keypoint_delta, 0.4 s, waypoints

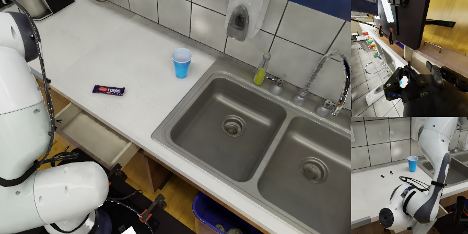R -469 861 526, 76 64 -9, -58 75 32, 57. Camera 1098, 0 83 56, 100 0 0

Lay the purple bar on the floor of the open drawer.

R568442575450557438439536519
